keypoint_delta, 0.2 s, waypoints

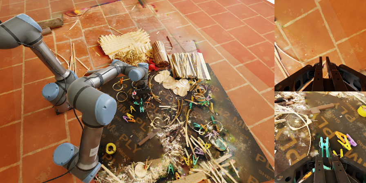R 32 987 479, -3 79 -61, -97 -17 -17, 17. L -1032 773 960, 0 100 0, -100 0 6, 12. Camera 1051, 0 85 52, 100 0 0

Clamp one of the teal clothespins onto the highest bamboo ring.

R503480511474512518509514519 L500500500504500500495500500
